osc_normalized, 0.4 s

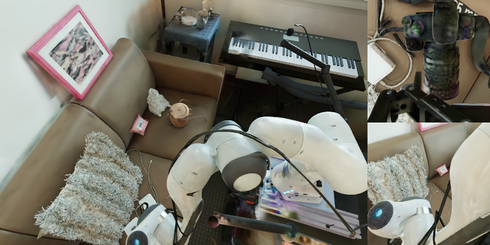R 535 405 142, 6 -3 -100, -27 96 -4, 88. Camera 376 363 1199, 15 -50 -85, -96 -29 0

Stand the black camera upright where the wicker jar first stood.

[-0.004, 0.005, -0.002, 0.002, -0.008, -0.001, -1.00]
